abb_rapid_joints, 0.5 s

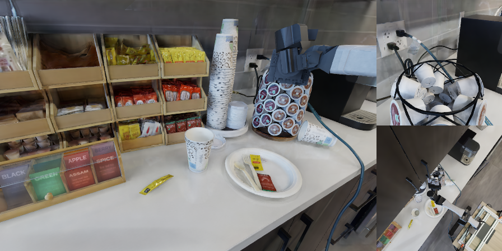R joints 8 135 132 -19 61 19, 609 -53 250, 57 -80 -18, -81 -58 2, 67. Camera 180 544 405, 79 -39 -47, -43 -90 2
MoveAbsJ [8.4,135.1,132.0,-19.3,61.0,18.5], vmax, fine, tool0;
g_MoveTo 67.0;

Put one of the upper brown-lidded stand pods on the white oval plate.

MoveAbsJ [8.2,135.3,131.9,-18.7,60.9,18.2], vmax, fine, tool0;
g_MoveTo 67.6;
